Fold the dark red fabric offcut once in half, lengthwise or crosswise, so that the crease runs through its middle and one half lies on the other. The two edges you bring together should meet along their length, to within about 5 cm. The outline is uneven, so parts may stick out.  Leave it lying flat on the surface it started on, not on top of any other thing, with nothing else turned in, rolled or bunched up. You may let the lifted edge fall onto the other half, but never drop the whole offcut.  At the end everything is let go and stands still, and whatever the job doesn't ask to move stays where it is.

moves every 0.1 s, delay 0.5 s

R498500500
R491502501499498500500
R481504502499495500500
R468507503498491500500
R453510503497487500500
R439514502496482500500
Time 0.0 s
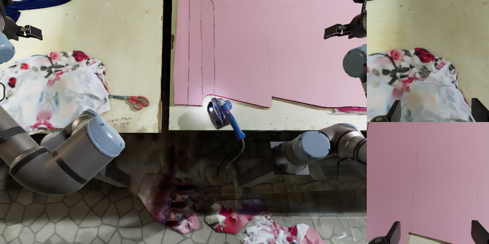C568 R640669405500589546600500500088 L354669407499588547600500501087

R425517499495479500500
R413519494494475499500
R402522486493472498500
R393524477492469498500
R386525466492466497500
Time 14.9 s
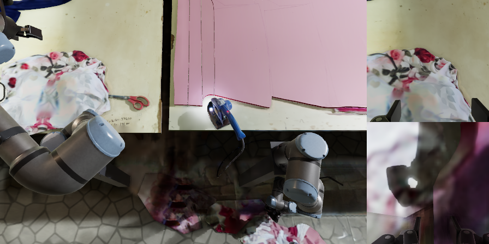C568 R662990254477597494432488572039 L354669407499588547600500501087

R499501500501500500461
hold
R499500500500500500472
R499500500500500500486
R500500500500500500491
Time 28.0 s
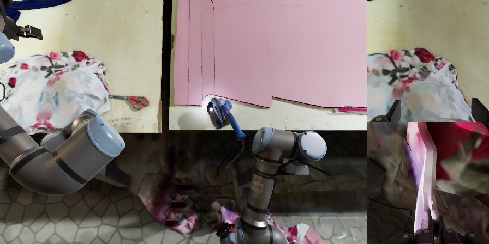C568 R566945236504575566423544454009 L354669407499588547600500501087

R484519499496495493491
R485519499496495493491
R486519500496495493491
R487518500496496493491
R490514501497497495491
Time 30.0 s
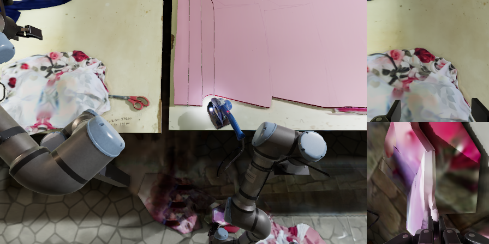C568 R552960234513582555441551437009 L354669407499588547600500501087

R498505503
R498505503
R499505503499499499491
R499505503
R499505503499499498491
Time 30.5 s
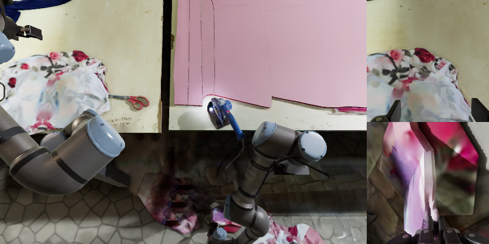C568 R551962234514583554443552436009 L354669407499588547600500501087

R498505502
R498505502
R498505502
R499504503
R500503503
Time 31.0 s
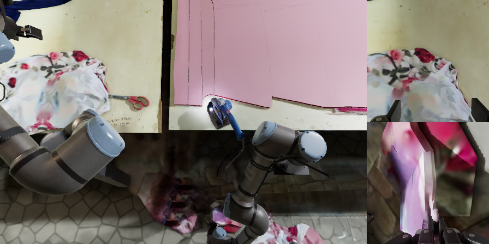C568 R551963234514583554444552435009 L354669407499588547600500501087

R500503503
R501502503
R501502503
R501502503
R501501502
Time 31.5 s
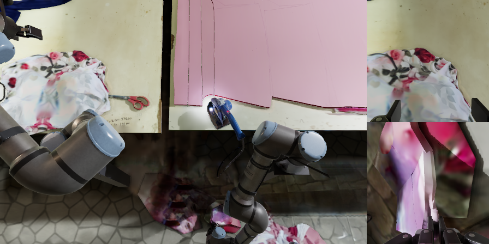C568 R550964233515583553445552434009 L354669407499588547600500501087

hold
hold
hold
R499495497499500499521
R498490494499500499521
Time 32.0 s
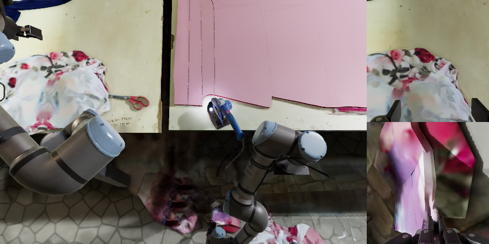C568 R550965234515583553445552434009 L354669407499588547600500501087

R497484490499500500521
R495480485498500500521
R495478484499500500514
R496477484
R496477484499500501500
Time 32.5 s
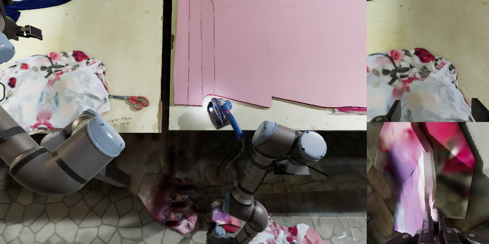C568 R551965235516583553445552434009 L354669407499588547600500501087

R498476487496500502500
R501476490493500502500
R503475493490500503500
R504475495489500503500
R505475497488501504500
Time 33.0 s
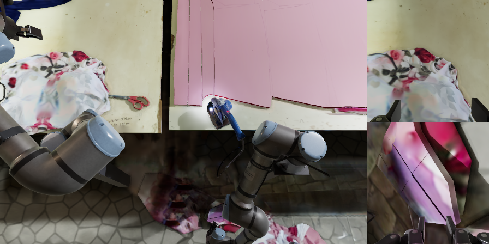C568 R550960232516583553446552434030 L354669407499588547600500501087

R505474497488501504540
R506474498487501504540
R506474498487501504540
R506474498487501504540
R506475498487501504540
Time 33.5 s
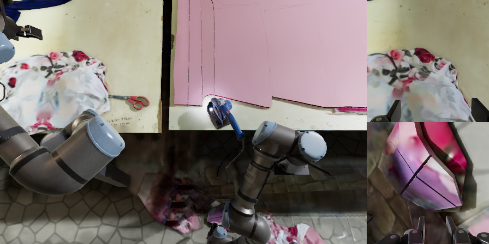C568 R550953230514587547445546431030 L354669407499588547600500501087

R506474497488501504531
R506474497488501503518
R506474497488501503517
R506474497487501503508
R505475498487501504500
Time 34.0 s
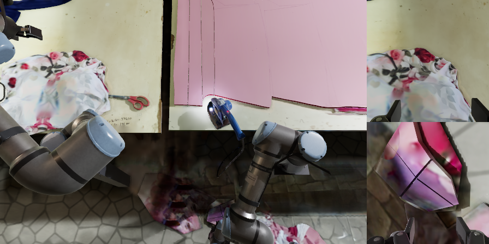C568 R552946231511593536442535426063 L354669407499588547600500501087

R504481497490500503500
R502486497493500502500
R501491496496500501500
R500494496
R499496496
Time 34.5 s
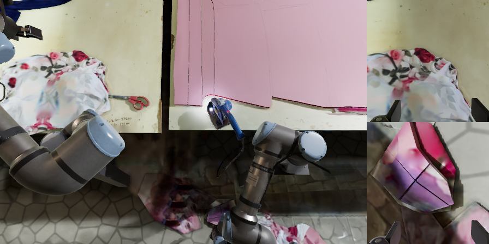C568 R554939231508597524440524423087 L354669407499588547600500501087

R499497496
R499498496
R499499497
R499500498
hold
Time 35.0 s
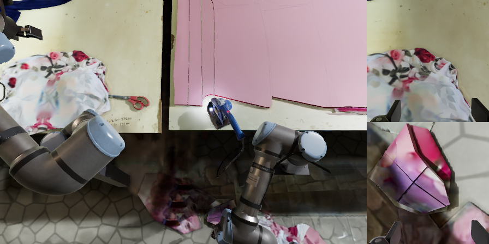C568 R555936231506598517440517422087 L354669407499588547600500501087

hold
hold
hold
hold
hold
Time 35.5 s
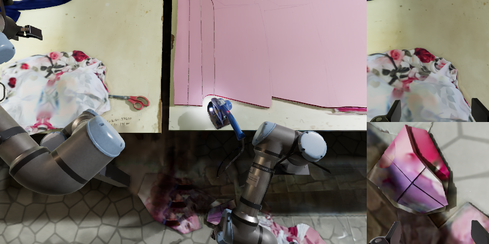C568 R555935230505598517440517422087 L354669407499588547600500501087

R501500502
R501500502
hold
hold
hold
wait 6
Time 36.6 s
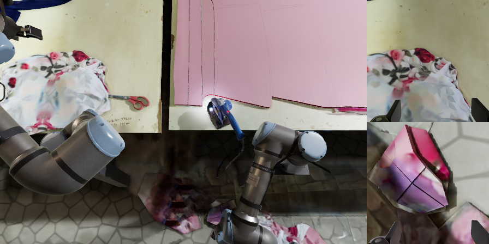C568 R555935230506598517440517422087 L354669407499588547600500501087

done
